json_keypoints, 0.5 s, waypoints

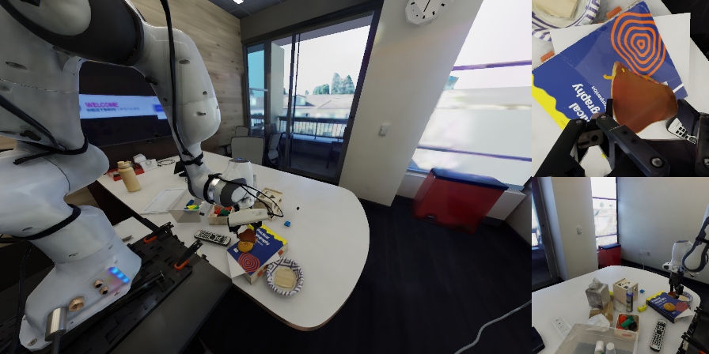R 366 -221 147, 0 -2 -100, -70 72 -1, 73. Camera -1 -538 660, 78 45 -44, 50 -87 -1
{"arm": {"points": [366.9, -219.1, 267.2, 398.7, -254.5, 147.7, 334.2, -188.1, 146.7]}}

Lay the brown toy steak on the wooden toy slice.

{"arm": {"points": [355.1, -370.0, 252.2, 375.4, -391.2, 132.9, 338.1, -353.8, 131.6]}}
